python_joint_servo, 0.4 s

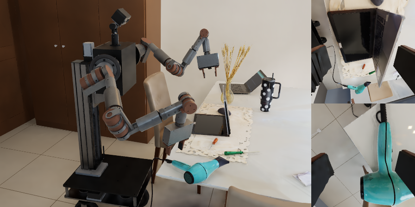R joints -61 28 83 -94 79 120 -116, 543 -517 148, -16 14 -98, 61 79 1, 72. L joints -155 -115 69 -97 28 139 -85, 647 297 308, 21 -26 -94, 98 0 22, 72. Torso joints 485. Base. Camera 761 -1844 873, -21 91 -34, 97 23 0
right.servo_j([-1.060, 0.494, 1.453, -1.641, 1.379, 2.097, -2.028])
right.gripper.move(0.072)
left.servo_j([-2.706, -2.010, 1.209, -1.697, 0.491, 2.418, -1.482])
left.gripper.move(0.072)
torso.move(0.485)
base.move(0.000, 0.000, 0.000)

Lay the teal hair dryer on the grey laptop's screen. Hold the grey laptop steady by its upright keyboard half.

base.move(0.020, 0.005, 0.012)
